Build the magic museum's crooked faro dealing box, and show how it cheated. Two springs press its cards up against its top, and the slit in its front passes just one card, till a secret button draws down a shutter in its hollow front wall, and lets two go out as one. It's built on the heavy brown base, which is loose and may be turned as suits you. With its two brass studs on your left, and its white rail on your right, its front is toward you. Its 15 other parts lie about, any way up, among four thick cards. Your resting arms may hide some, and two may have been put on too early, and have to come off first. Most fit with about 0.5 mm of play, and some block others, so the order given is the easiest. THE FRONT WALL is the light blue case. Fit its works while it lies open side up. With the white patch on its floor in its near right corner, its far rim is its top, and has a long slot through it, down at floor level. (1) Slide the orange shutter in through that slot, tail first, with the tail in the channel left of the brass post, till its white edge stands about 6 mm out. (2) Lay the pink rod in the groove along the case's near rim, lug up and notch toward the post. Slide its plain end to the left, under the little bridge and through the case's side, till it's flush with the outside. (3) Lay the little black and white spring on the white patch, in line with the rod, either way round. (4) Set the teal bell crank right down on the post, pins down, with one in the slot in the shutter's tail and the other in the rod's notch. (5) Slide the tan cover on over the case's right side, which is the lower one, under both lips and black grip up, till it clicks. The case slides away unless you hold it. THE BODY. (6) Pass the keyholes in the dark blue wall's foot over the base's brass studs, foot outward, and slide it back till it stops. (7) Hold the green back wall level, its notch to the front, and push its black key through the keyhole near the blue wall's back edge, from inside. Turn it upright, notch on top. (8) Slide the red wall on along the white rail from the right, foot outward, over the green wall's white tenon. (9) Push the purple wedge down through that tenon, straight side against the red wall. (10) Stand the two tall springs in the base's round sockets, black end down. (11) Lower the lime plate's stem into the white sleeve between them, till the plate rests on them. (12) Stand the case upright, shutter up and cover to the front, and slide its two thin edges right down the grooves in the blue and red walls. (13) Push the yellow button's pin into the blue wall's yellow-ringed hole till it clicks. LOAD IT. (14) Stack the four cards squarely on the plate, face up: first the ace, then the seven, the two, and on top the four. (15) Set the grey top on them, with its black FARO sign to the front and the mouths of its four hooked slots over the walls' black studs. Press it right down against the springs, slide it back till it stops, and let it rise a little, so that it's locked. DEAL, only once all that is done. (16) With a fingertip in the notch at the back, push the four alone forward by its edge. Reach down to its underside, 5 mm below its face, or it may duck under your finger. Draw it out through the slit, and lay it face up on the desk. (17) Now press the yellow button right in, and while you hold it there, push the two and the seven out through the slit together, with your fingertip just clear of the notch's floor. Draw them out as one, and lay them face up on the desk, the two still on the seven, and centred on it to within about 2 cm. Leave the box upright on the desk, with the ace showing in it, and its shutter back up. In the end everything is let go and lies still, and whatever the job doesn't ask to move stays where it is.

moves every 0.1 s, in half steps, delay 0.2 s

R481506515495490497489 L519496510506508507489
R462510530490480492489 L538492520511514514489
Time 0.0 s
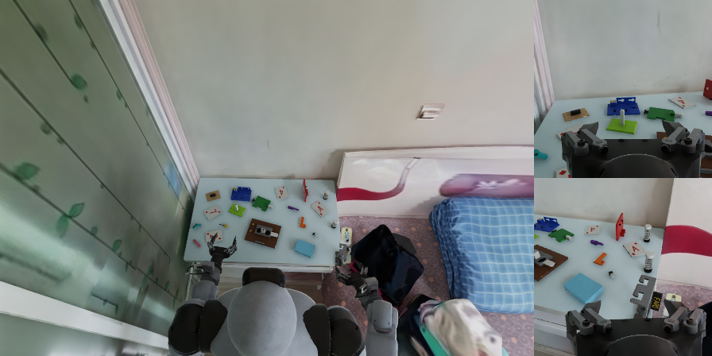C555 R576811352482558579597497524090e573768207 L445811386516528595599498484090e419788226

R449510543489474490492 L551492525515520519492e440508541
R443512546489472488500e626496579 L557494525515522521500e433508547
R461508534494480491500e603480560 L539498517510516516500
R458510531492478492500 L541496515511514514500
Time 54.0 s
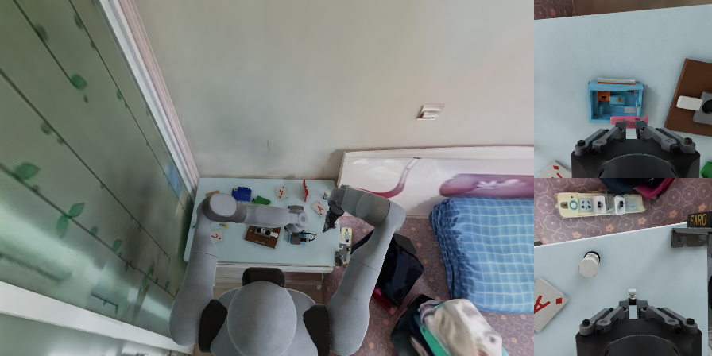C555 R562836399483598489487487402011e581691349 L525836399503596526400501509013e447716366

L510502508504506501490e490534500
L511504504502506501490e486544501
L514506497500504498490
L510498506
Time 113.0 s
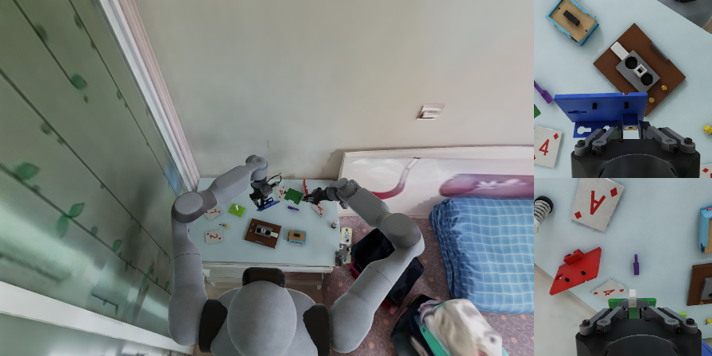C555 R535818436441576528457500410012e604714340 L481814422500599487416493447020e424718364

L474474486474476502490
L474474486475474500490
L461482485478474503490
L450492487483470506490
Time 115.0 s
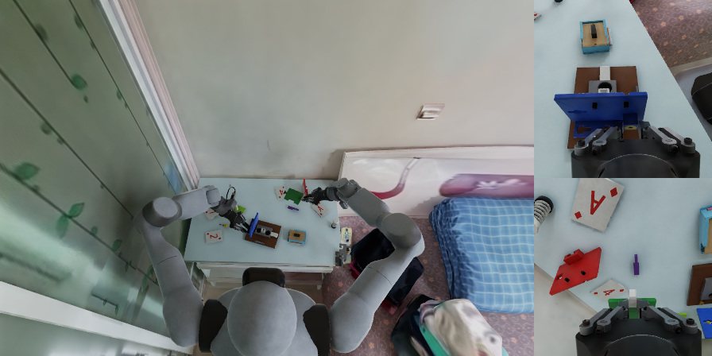C555 R535818436441576528457500410012e604714340 L469834397555581479469497405020e399709354

L496510493503496495490
L494510493503496495490
L497506495e481510490
L497502497
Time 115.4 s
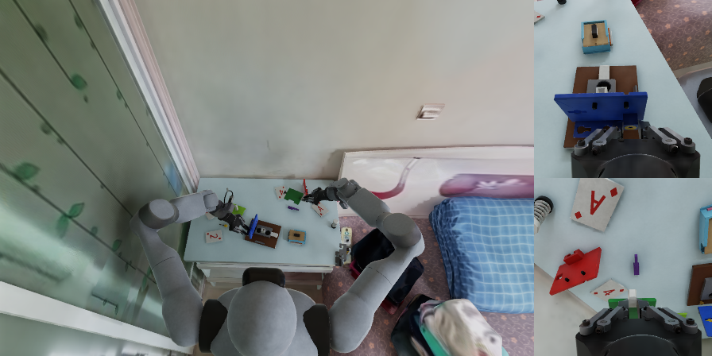C555 R535818436441576528457500410012e604714340 L469836395559579483471500404020e396710353

L502496501
hold
hold
hold
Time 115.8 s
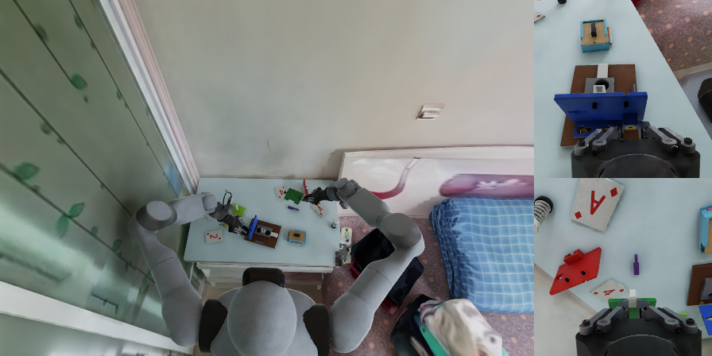C555 R535818436441576528457500410012e604714340 L468837395559579483472501404020e394712352

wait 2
L502506500
L504512499502500501490
L504512499
L503510497
L500514498
L498514500
L499510502
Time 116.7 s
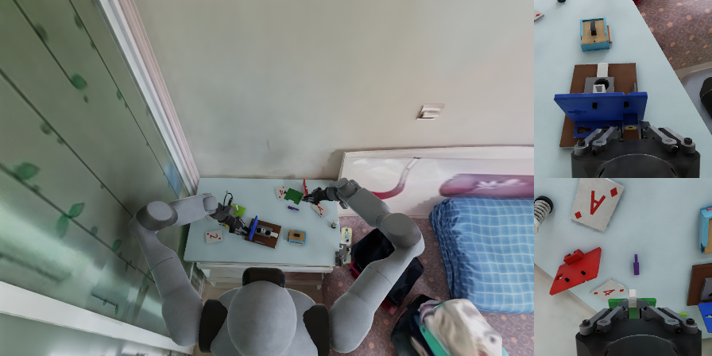C555 R535818436441576528457500410012e604714340 L469838395558579484472501404020e395712352

L499508502
L500508502
L500508500
L500508500
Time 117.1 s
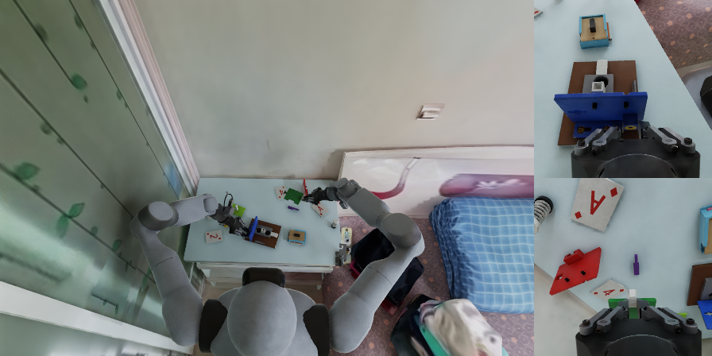C555 R535818436441576528457500410012e604714340 L469840395558580484472501404020e395713353

L500508500
L500508500
L500508500
L498508500
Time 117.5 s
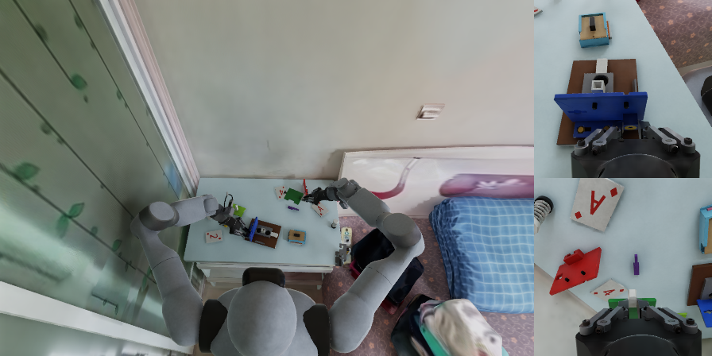C555 R535818436441576528457500410012e604714340 L469841395558580484472501404020e395714353

L498504500
hold
hold
hold
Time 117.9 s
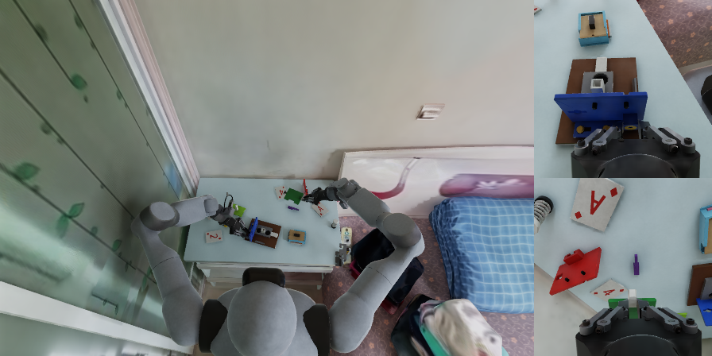C555 R535818436441576528457500410012e604714340 L469842395558580484472501404020e396715353

L500502502
L501502504
L502502508
L502502510
L505500511
L503500514
L503500514
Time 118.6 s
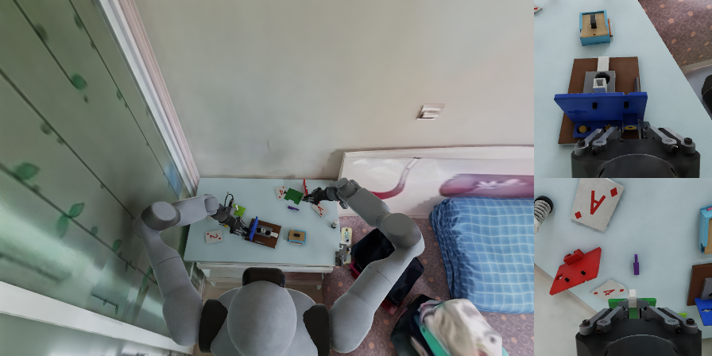C555 R535818436441576528457500410012e604714340 L469842396558580484471501404020e397715354

L504500516
L502500510
L501500506
L501500506
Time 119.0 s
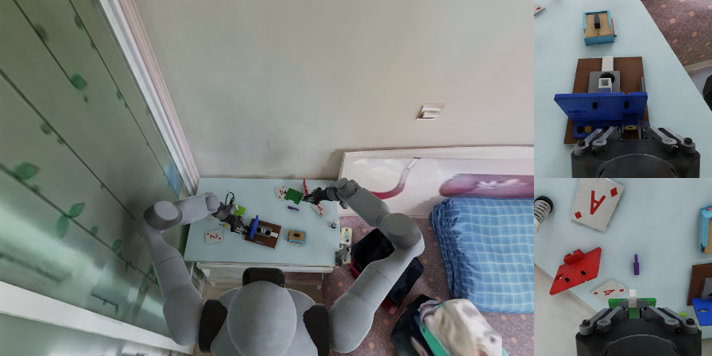C555 R535818436441576528457500410012e604714340 L470842398558580483471501404020e398716355

L501500506
L501500506
L501500506
L501500506
L501500506
R471504501 L501500504
R441508502 L500498500
R444508497
R445512495499500502490 L500498500500500500514
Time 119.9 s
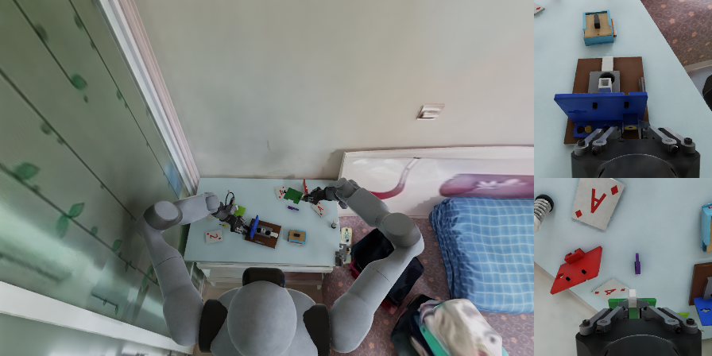C555 R530819437442576529456501410012e603715341 L470842398558580483471501404020e398716355

R440514500 L500498502500502500508
R418514493 L500498502500502500505
R419512497500500500490 L497474503501500504500
R424512500 L494448501502500508500
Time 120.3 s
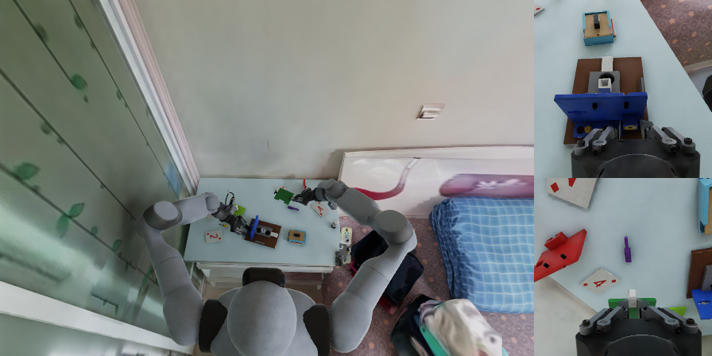C555 R518820437441575529456500410012e599716345 L470842398558580483471501404028e398714354

R447510494e484520512 L495452505
R478506495e499516502 L499450502502500510500
R498504500 L496442499505498519500
L503422503507500521500e493434479
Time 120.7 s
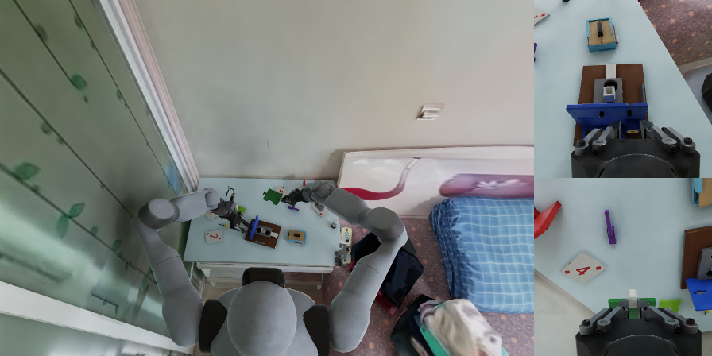C555 R508822436441575529456500410012e595718348 L468833398553583484472500404028e397707352

L504446499505502513500e492462485
L530464513500490508500
L546474528495476514500
L552472529498482511500
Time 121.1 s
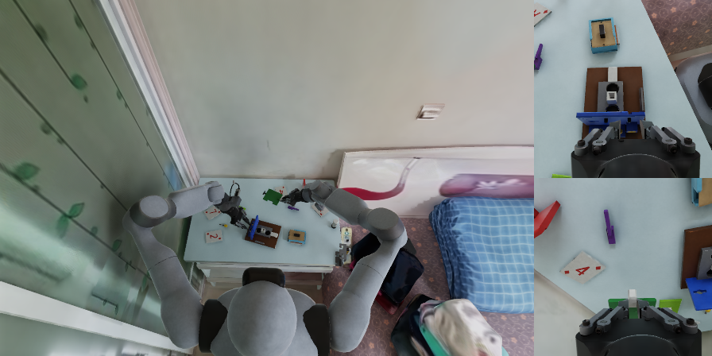C555 R508822437441575530456500410012e595719348 L471822400542590488478498402028e398698351

L551474533500478508512
L552480537498470511512
L543482527500482508508
L542480529501478506500e519500510
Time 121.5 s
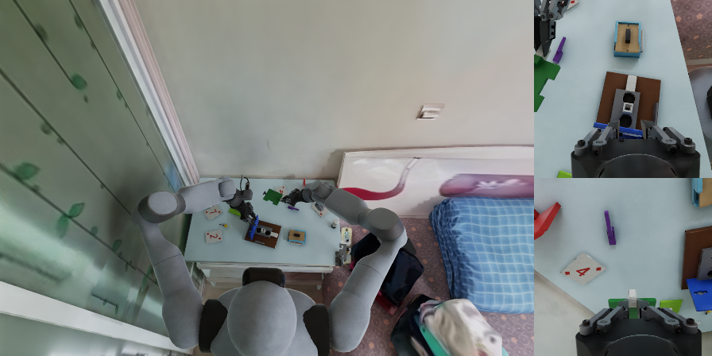C555 R508822437441575530455500410012e595719348 L480818406537593493495495400037e404695354

L544480539502466508500e525500510
L555476532503464505500
L545478526503464503500
L529482518504464499500
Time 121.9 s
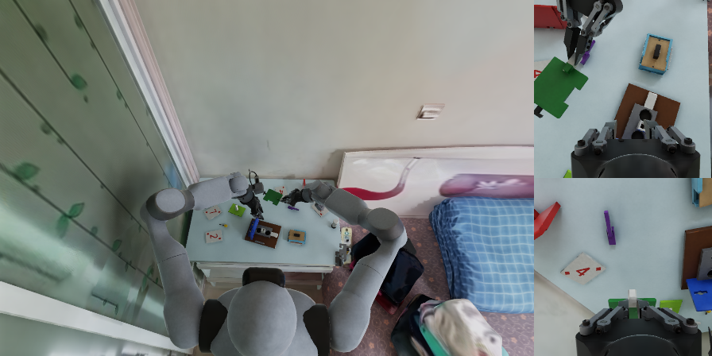C555 R508822437441575530456500410012e595719348 L489814412532595503518497402039e410695356

L522488513505464495500e501484496
L513496503506466490500e492482492
L501500504510468491500
L504510501512468489500
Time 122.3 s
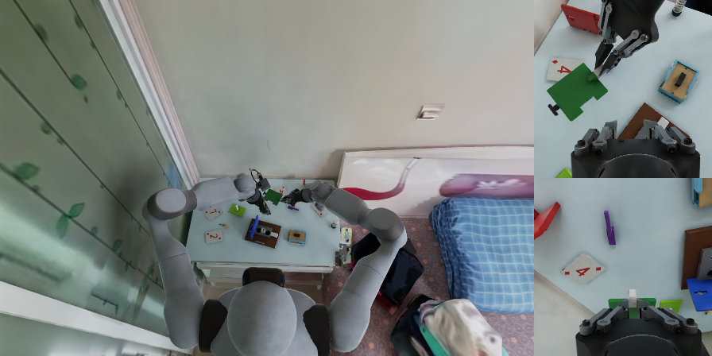C555 R508822437441575530456500410012e595719348 L494811417533593516544500410039e409694356

L517516502515470486500e489508498
L525520502517472486500e499512504
L518522506520474489500
L522522505521476485500
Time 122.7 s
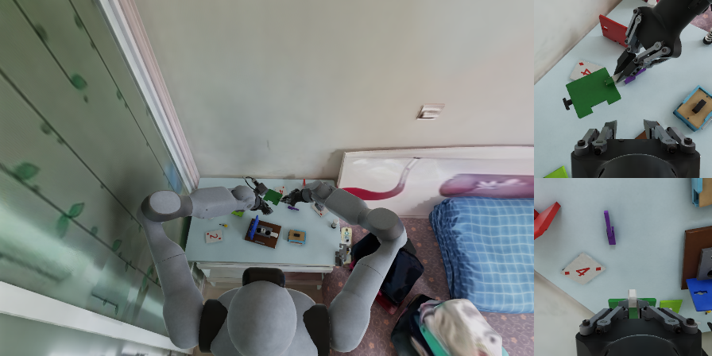C555 R508822437441575530456500410012e595719348 L496813420535586536565505424039e406697355

L521520503522478482500
L515520503522480480500
L511520504522482480500
L505518503524482480500
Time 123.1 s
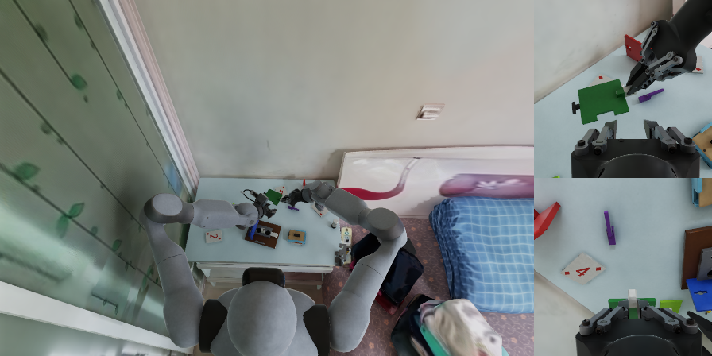C555 R508822437441575530456500410012e595719348 L499816423538573558578509438039e405705356

L502518501524484478500e486572503
L499520494509492487500e487550499
L495516495509492487500
L498500509520490481500
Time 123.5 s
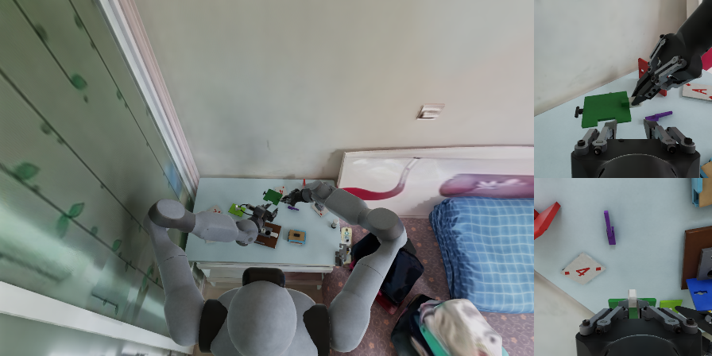C555 R508822437441575530456500410012e595719348 L500819424539558571585507448039e403716357

L491518496513492485500
L485520497511492487500
L487510505517492484500
L489516498508494492500
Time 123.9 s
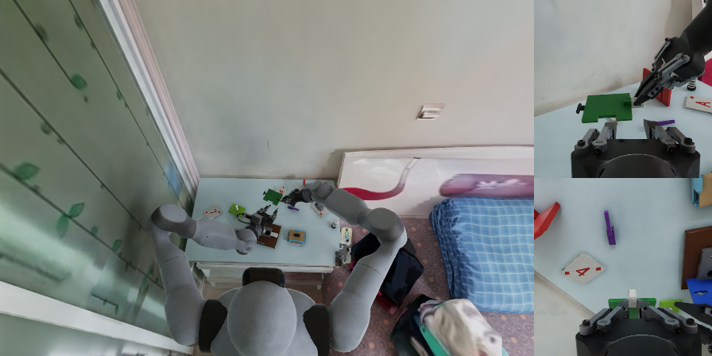C555 R508822437441575530456500410012e595719348 L500818426541543581588502453039e403724357

L493516498e493522496
Le493512496
hold
hold
